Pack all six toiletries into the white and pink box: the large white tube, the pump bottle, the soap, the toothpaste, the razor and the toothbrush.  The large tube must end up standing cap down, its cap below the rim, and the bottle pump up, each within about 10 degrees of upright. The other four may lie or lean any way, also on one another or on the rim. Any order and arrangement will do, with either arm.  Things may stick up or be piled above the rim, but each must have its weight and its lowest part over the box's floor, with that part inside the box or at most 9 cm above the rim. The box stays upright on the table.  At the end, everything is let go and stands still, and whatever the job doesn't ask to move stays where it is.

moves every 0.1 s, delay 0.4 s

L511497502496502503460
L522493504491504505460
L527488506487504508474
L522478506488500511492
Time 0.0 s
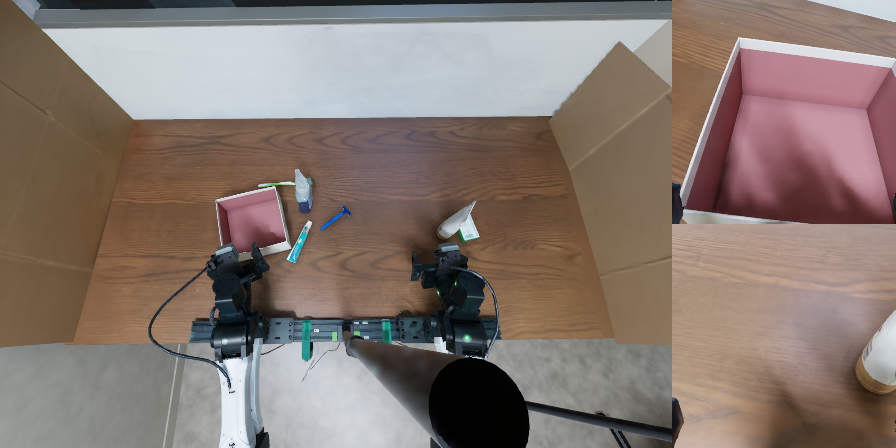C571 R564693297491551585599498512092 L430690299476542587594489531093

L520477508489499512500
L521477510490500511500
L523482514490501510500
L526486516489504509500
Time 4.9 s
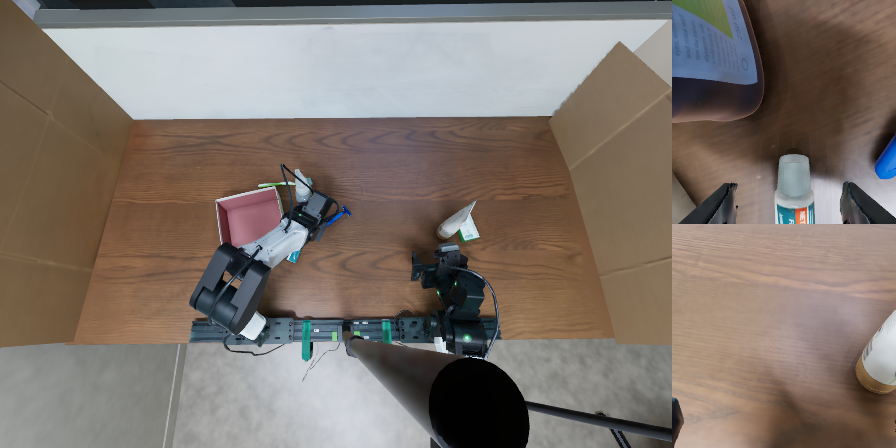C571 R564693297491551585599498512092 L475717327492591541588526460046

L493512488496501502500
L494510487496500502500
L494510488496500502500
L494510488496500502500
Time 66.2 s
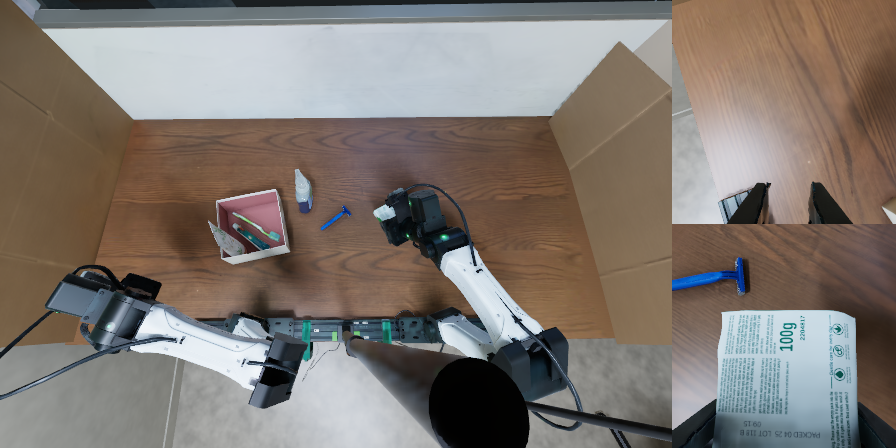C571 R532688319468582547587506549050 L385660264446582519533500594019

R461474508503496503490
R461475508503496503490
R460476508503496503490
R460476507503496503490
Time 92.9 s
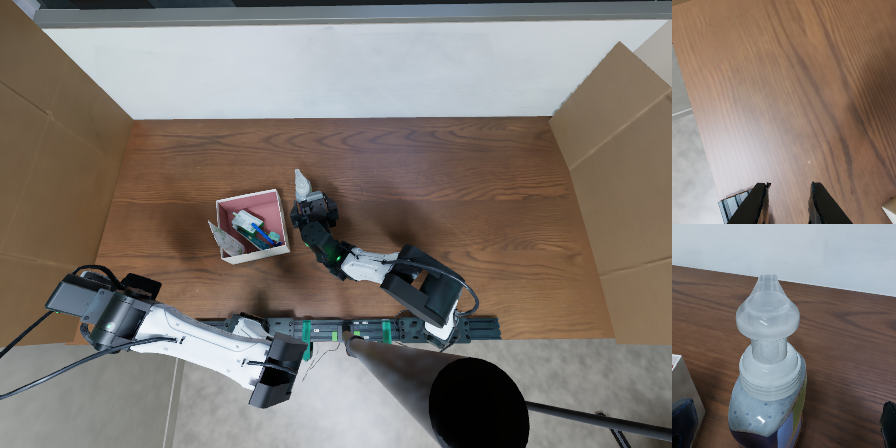C571 R478688338474527593596501527079 L385660264446582519533500594019

R488514512498497499500
R487513511499497499500
R487512512
R488513511498498499500
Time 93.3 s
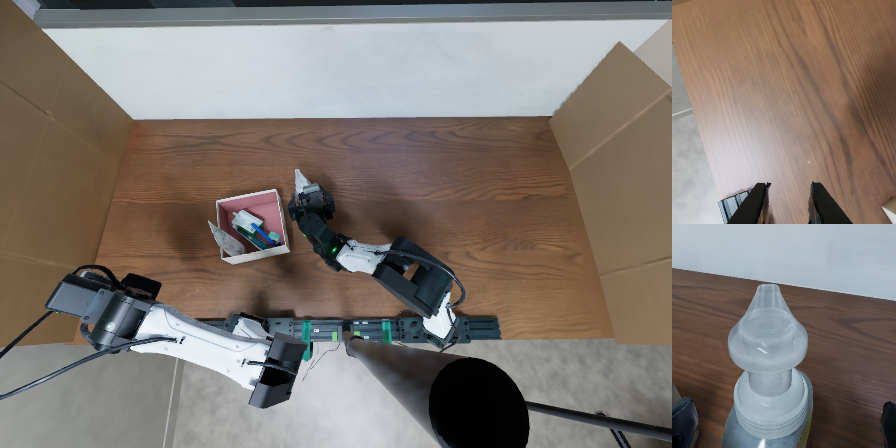C571 R476690344474527593596501527079 L385660264446582519533500594019

R489513511
R489513511
R490515511498498499500
R491516508498498498500
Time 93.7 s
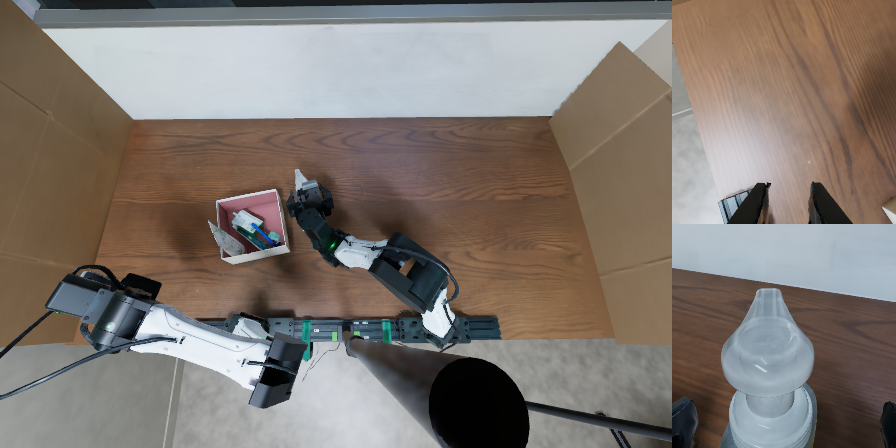C571 R474690346473527593596501528079 L385660264446582519533500594019

R491515505498498498500
R491513503498498498500
R492512503498498498500
R492513502498498498500
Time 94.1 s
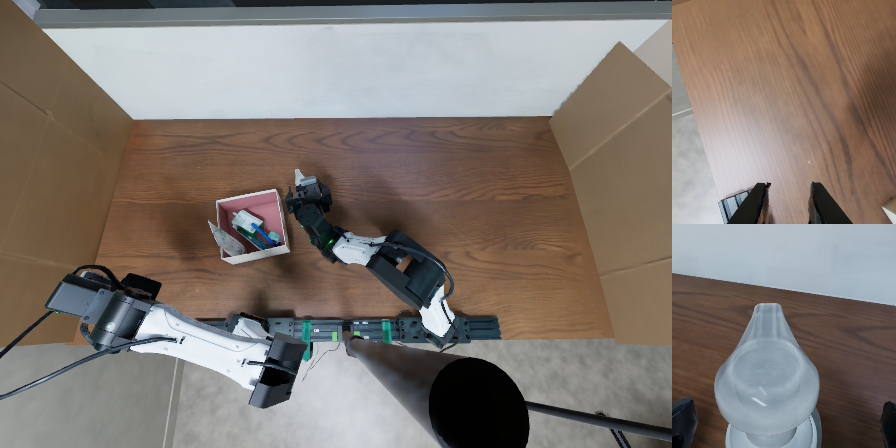C571 R473691349473526593596501528079 L385660264446582519533500594019

R492513502498498498500
R494511501498498499500
R496507500
R498502500
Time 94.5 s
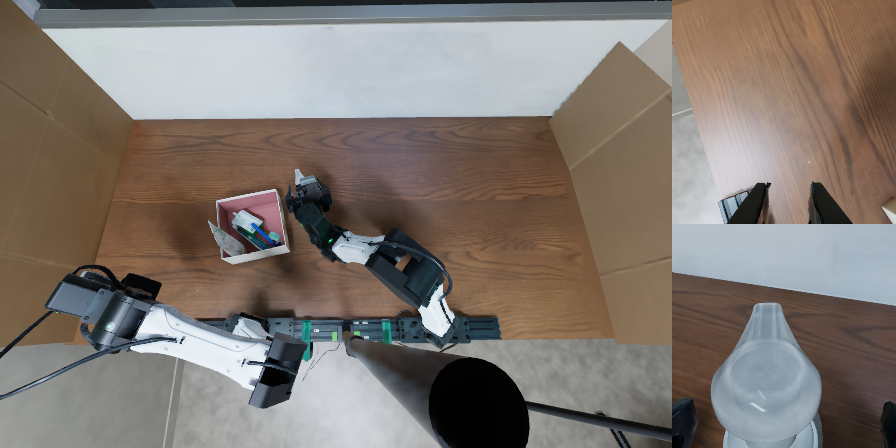C571 R473691350473526593596501528079 L385660264446582519533500594019

R499500501
hold
hold
hold
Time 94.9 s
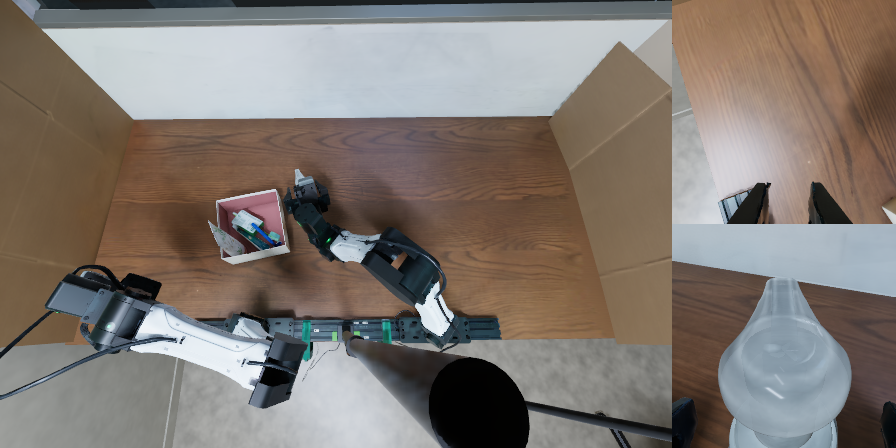C571 R471694350472528592596500529079 L385660264446582519533500594019

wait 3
R500500500500500500460
R500500500500500500460
R500500500500500500460
R500500500500500500460
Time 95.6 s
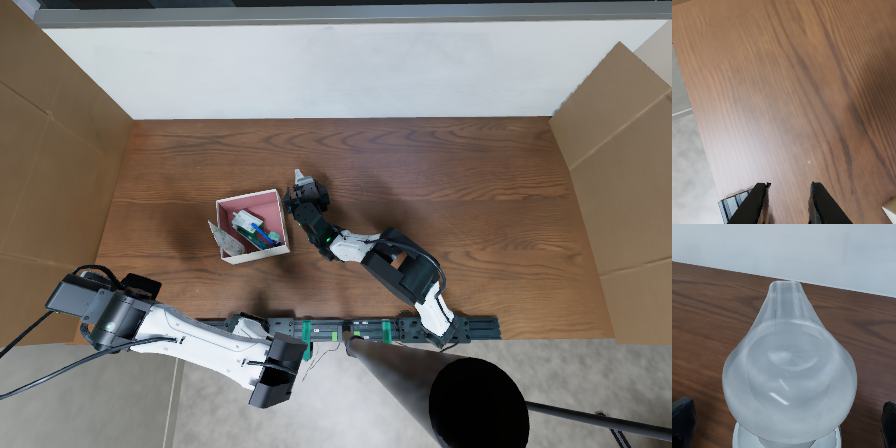C571 R471694350471528592596500530079 L385660264446582519533500594019

R500500500500500500460
R500500500500500500460
R500484500
R500467500
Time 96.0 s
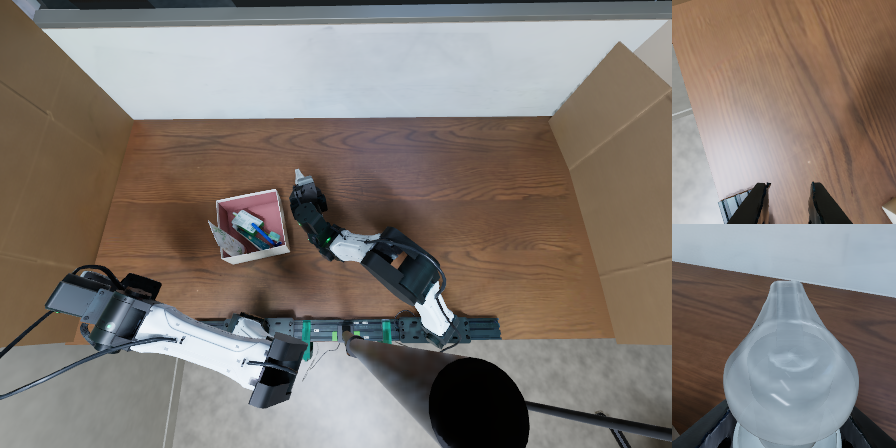C571 R471694350471528592595500530042 L385660264446582519533500594019

R501448499
R501430499503500503490
R493413501507498508490
R490414504510498512490
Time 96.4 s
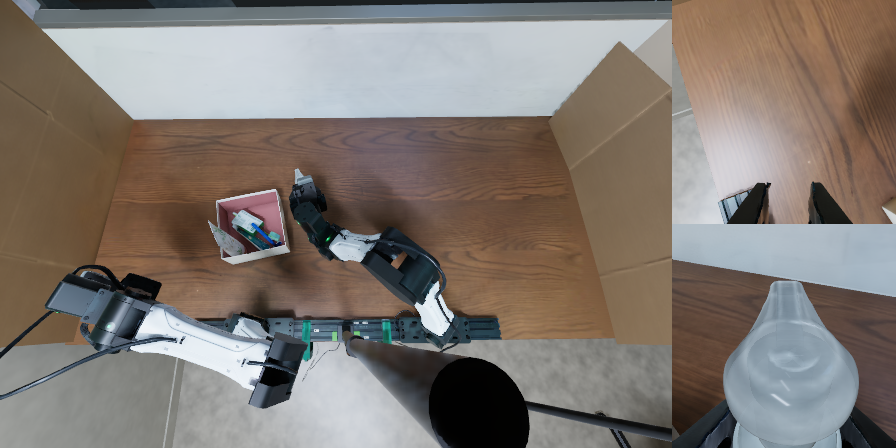C571 R471694350472531591595498530042 L385660264446582519533500594019

R491423504511499513490
R489422501511497512490
R480419499511492511490
R482422498511493511490
